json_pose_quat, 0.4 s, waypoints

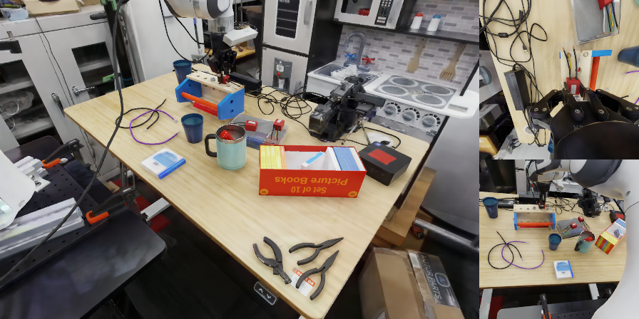R 751 118 138, 0 0 -100, -100 0 0, 31. Camera 55 -589 533, 58 52 -63, 66 -75 -1
{"arm": {"position": [0.751, 0.118, 0.138], "rotation": [0.002, -0.709, 0.705, 0.001], "gripper": 0.031}}

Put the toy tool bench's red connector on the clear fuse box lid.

{"arm": {"position": [0.749, 0.117, 0.176], "rotation": [-0.001, -0.708, 0.706, 0.001], "gripper": 0.000}}
